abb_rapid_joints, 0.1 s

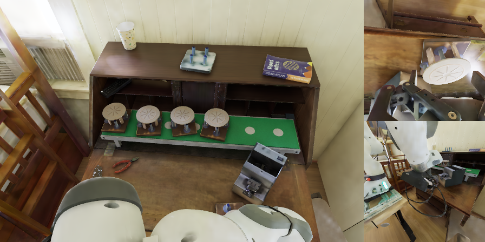R joints -65 4 -16 -146 54 133 -123, 169 -399 86, 56 12 -82, -2 99 13, 87. Camera -18 -202 947, 64 -1 -77, -6 -100 -4
MoveAbsJ [-65.5,4.0,-15.7,-146.0,54.1,132.6,-123.3], vmax, fine, tool0;
g_MoveTo 87.3;

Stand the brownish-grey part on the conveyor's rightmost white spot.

MoveAbsJ [-67.4,7.0,-16.2,-147.1,58.5,132.5,-135.2], vmax, fine, tool0;
g_MoveTo 87.8;
